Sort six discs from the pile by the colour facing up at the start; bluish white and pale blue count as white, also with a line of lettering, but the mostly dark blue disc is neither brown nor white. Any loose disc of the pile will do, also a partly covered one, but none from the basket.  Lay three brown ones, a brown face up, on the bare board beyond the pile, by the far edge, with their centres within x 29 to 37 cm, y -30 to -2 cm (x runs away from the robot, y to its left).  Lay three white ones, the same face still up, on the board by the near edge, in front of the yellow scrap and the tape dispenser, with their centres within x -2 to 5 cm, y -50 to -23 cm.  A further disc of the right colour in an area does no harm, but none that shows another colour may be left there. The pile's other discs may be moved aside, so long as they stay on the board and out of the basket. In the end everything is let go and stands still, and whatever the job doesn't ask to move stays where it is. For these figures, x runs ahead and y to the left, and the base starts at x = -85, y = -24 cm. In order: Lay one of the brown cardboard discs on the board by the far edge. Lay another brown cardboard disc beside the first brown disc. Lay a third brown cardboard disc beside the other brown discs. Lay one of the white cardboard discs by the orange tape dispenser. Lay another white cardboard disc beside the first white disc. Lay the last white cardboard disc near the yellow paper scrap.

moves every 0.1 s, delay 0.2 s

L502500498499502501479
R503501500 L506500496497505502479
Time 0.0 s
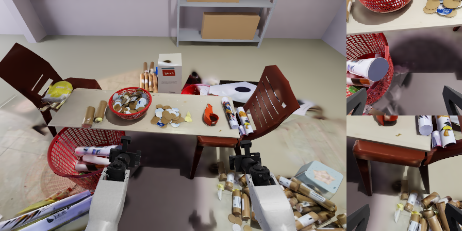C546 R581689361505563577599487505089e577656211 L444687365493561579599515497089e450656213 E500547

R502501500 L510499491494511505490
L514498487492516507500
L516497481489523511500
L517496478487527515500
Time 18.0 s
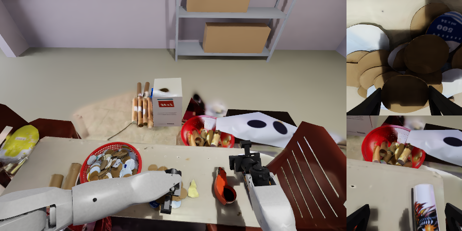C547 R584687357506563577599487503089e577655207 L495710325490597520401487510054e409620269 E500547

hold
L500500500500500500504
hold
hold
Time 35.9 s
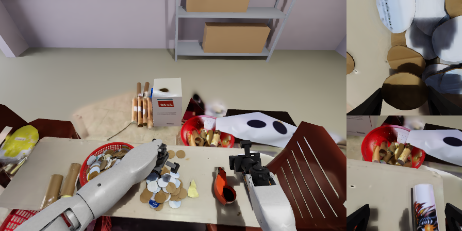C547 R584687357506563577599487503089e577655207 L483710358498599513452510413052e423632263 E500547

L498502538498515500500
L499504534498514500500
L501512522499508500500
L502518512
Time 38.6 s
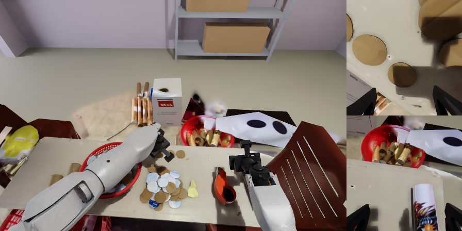C547 R584687357506563577599487503089e577655207 L482707371501599512426509434066e427626274 E500547

L486498436502507505500
L483498442502506505500
L487496451502505504500
L491495456502505503500
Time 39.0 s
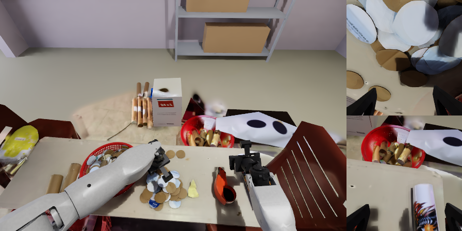C547 R584687357506563577599487503089e577655207 L480705345496599516418506444066e410627260 E500547

L492501465501504503500
L492508472501503503500
L493515485
L495519494
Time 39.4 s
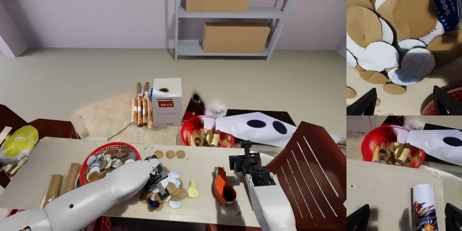C547 R584687357506563577599487503089e577655207 L479704332494598520414505450066e402626253 E500547

L497514500
L497510500
L502504499
L502501499
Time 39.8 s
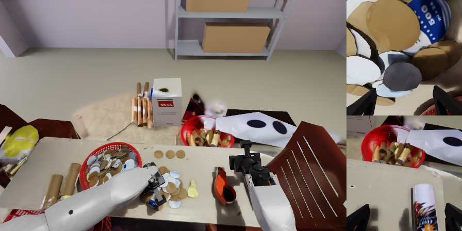C547 R584687357506563577599487503089e577655207 L475710330492598519414503449066e401627251 E500547

hold
hold
hold
hold
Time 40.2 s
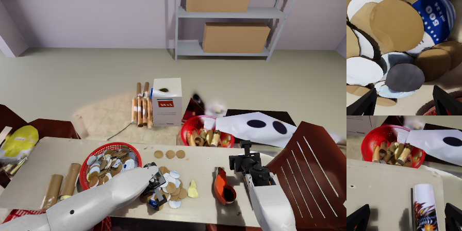C547 R584687357506563577599487503089e577655207 L476710330492598519414503449066e402627251 E500547

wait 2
L500506500
L500511500500499499500
L499512500
L501512499
L502508501
L502505501
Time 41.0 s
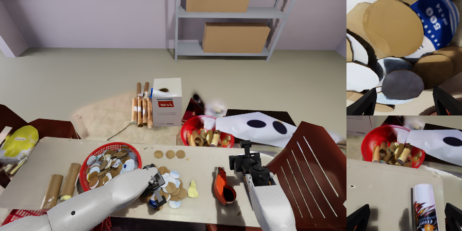C547 R584687357506563577599487503089e577655207 L476714330493598519414504448066e402628250 E500547

L502502501
hold
hold
hold
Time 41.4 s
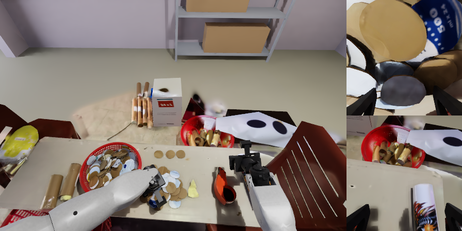C547 R584687357506563577599487503089e577655207 L476716331493598519415504448066e403628250 E500547

L502501500500501500478
L501501500500500500478
L500500500500500500489
L500500500500500500494
L500500500500500500494
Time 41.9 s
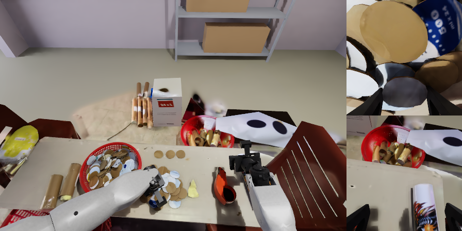C547 R584687357506563577599487503089e577655207 L476716330493598519414504448050e404628250 E500547

L500500500500500500494
L500497500500500500504
L500494500
L500487499
L500481498
L499486499
L495494502
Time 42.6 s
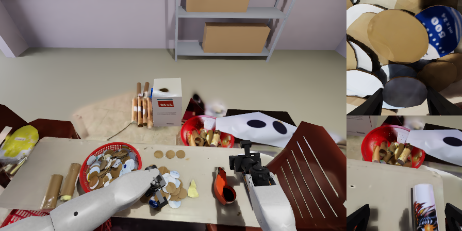C547 R584687357506563577599487503089e577655207 L479713329494598519414504450050e403628250 E500547

L494499501
L496500500
L497500500
L496500500
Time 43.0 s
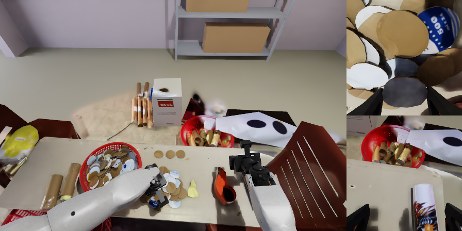C547 R584687357506563577599487503089e577655207 L479711329494598520414505450050e402627251 E500547

L497500500
L498500500
hold
hold
hold
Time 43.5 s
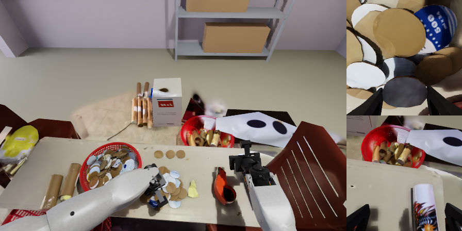C547 R584687357506563577599487503089e577655207 L478711329494598520414504449050e402627250 E500547

L505498498
L510497497
L525495492500501499500
L537493488500503499500
L559494482498508498500
L570496478497512498500
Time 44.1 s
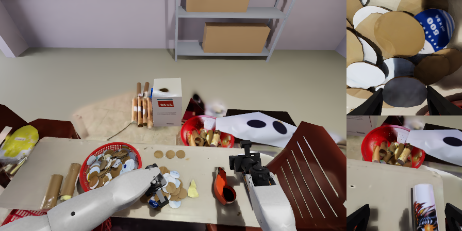C547 R584687357506563577599487503089e577655207 L480710328492598519415503448050e404628251 E500547

L575496479498513497500
L575496480498513497500
L573497479498513498500
L573498479498513498500
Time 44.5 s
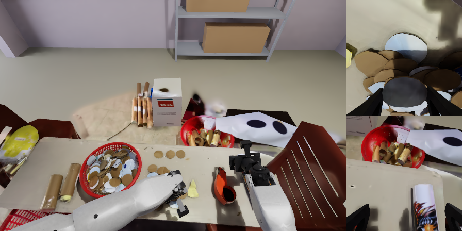C547 R584687357506563577599487503089e577655207 L504709319496599516408503461050e416634255 E500547

L569497481498513498500
L565497482498512498500
L557497485499510499500
L552497485499509499500
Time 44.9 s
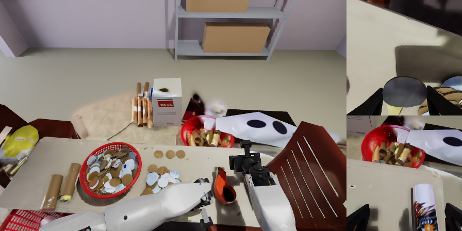C547 R584687357506563577599487503089e577655207 L533710309501599511402504479050e434639259 E500547

L545500487499509499500
L540503489498508499500
L527512493499505499500
L517519496
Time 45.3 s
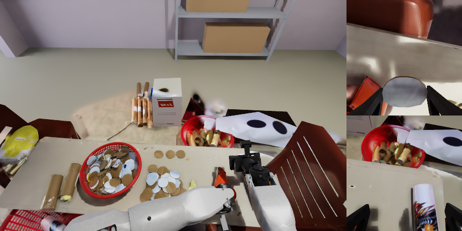C547 R584687357506563577599487503089e577655207 L550711303502600508401503490050e447640261 E500547

L508521497
L502520498
L501513499
L502508499
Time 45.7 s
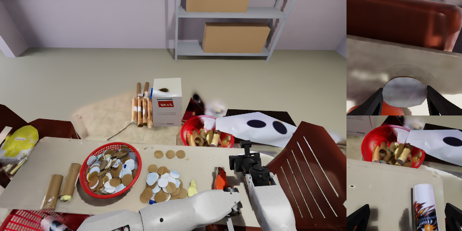C547 R584687357506563577599487503089e577655207 L554718303503600508401504491050e453641261 E500547

L503503499501501500514
L504500498500501500510
L505499498500501499505
L504499498
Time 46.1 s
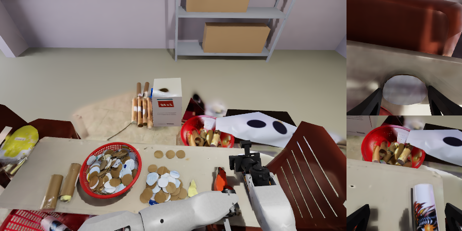C547 R584687357506563577599487503089e577655207 L553720303503600508400503491057e453642260 E500547

L503499498
L502500498
L502500499
L502500499
L502499499
L502499499
hold
L501494500
L501488500
L492477504500497501509
L482469509499494501509
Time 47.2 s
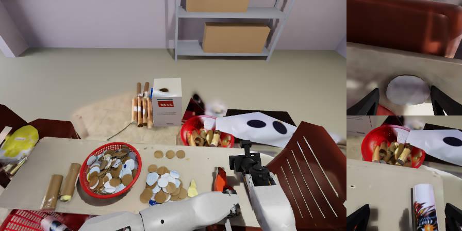C547 R584687357506563577599487503089e577655207 L554719302504600509400504492060e452642260 E500547

L461476523497484500505
L439489534496475501500
L425499537495471503500
L424502531494472503500
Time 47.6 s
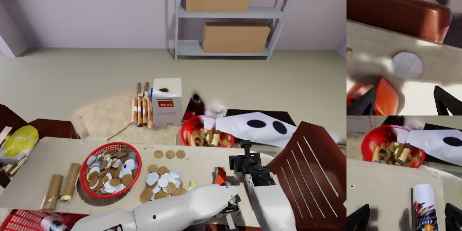C547 R584687357506563577599487503089e577655207 L550708306506600506403507478068e447641260 E500547

L429501529494473501500
L432499529494473501500
L434498529495474501500
L437498528495475502500
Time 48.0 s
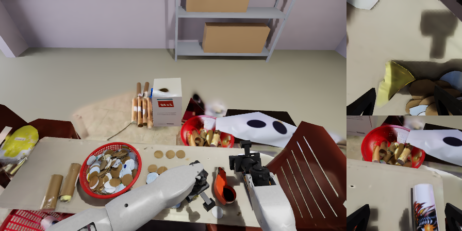C547 R584687357506563577599487503089e577655207 L523707321504600500419503441068e433639258 E500547

L444498524495478502500e475489503
L451500520495481501500e478489504
L458502518497485501500
L465504518498486501500
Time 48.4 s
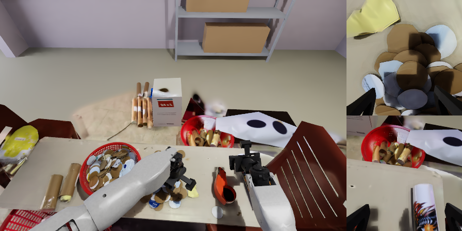C547 R584687357506563577599487503089e577655207 L501705331504600494443498418068e424636257 E500547

L479512508498492501500
L491519500498497501500
L498517495
L499512496
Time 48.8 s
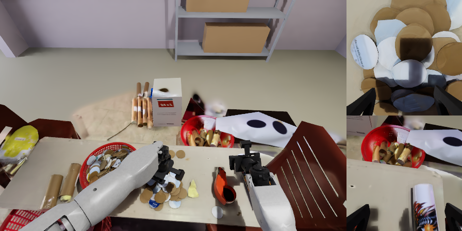C547 R584687357506563577599487503089e577655207 L490708338505600493456496410068e421635258 E500547

L501504499
hold
hold
L499499501
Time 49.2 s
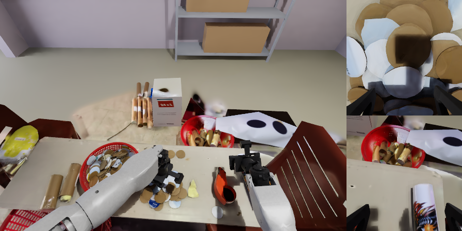C547 R584687357506563577599487503089e577655207 L489712336504600492456494410068e422636257 E500547

L499499501
hold
hold
hold
hold
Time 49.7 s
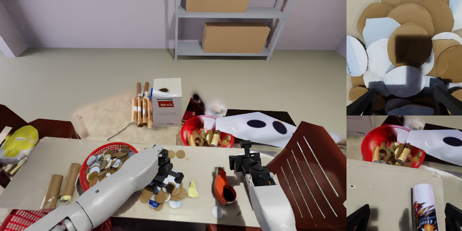C547 R584687357506563577599487503089e577655207 L489712337504600492456495410068e422636257 E500547

L499505499
L499510499
L500513498
L502512496
L503509496
L502507497
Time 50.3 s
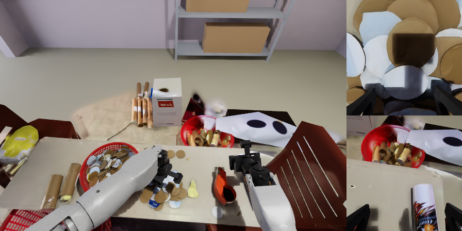C547 R584687357506563577599487503089e577655207 L489716337504600492457494410068e423636257 E500547

L502504499
L501502499
L502501498
L501501498
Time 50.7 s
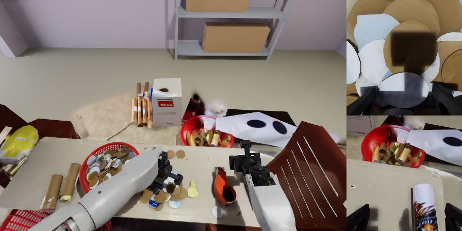C547 R584687357506563577599487503089e577655207 L489717336504600492457494410068e423636257 E500547

L501501499500501500477
L501501499500501500477
L501500499500500500489
L501500500500500500494
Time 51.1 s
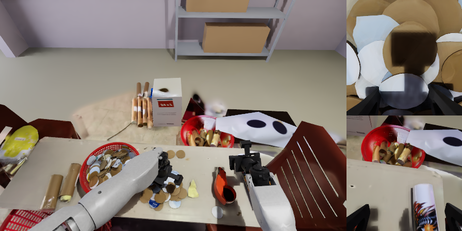C547 R584687357506563577599487503089e577655207 L489717336504600491456494410054e424636257 E500547

L500501499500500500494
L501500499500500500494
L501497500500500500504
L500495500
L499487501
L497481502
L498486502
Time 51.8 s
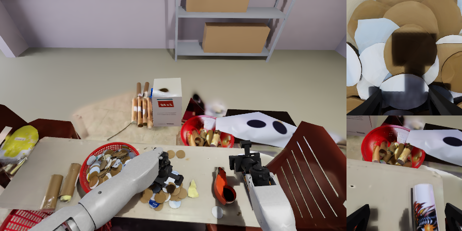C547 R584687357506563577599487503089e577655207 L490716336504600492456494411051e423636257 E500547

L494494504
L494498503
L495499502
L495499501
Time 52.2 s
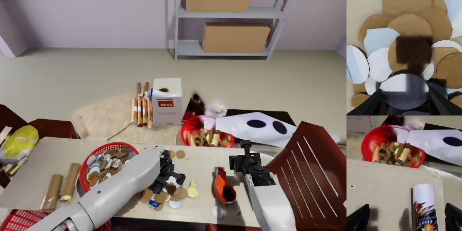C547 R584687357506563577599487503089e577655207 L492713336505600492455495411051e423636257 E500547

L495499501
L496499502
L498499502
hold
hold
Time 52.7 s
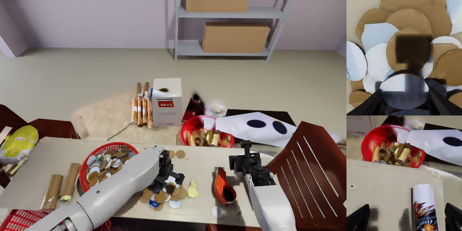C547 R584687357506563577599487503089e577655207 L490712336504600492455495411051e422636257 E500547

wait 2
L504498497
L508496494
L519493487500502500500
L528490482501503499500
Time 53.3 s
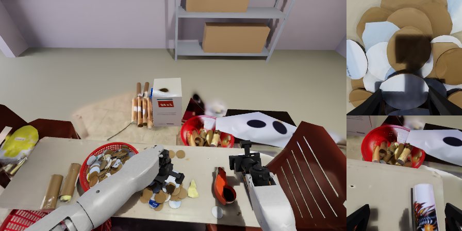C547 R584687357506563577599487503089e577655207 L490712336504600492456494410051e422636257 E500547

L541493473502513499500
L550497465502523500500
L558499462503528499500
L561497465504527498500e517502509
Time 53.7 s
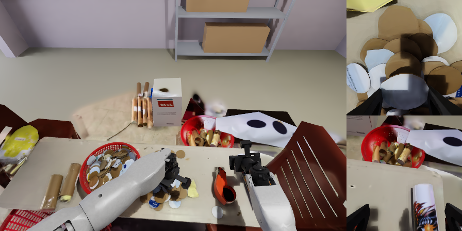C547 R584687357506563577599487503089e577655207 L499709328503600493447495415051e423636256 E500547

L554496471504524499500e518500511
L548495477504522499500
L544495479504520498500
L542496478504519498500
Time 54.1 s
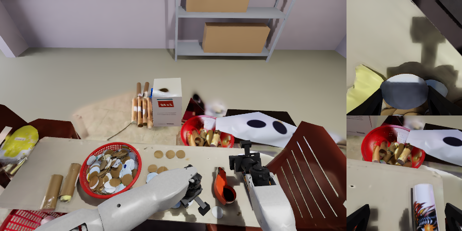C547 R584687357506563577599487503089e577655207 L520711312500600495420497440051e429638258 E500547

L536502480503517499500
L531506483502515499500
L521513490501508499500
L511519497
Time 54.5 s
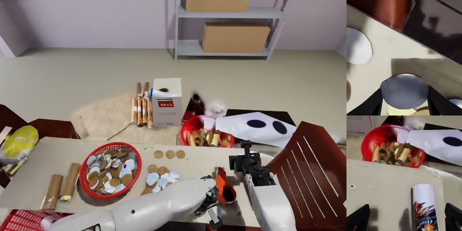C547 R584687357506563577599487503089e577655207 L534711304501600498408500462051e436639260 E500547

L504520499
L503517498
L503512498
L504508497
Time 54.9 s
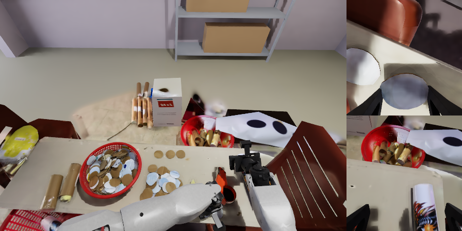C547 R584687357506563577599487503089e577655207 L538717303501600499406501465051e440640260 E500547

L505503497501502500514
L505500498501502500510
L504500498500501499506
L504499499
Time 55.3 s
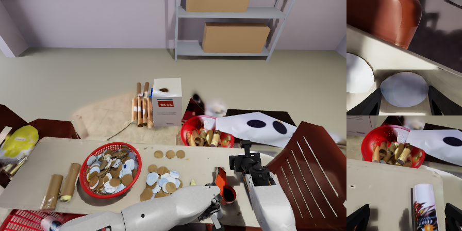C547 R584687357506563577599487503089e577655207 L537720303500600500406500465061e441641259 E500547

L503500498
L503500498
L503500498
L502500499
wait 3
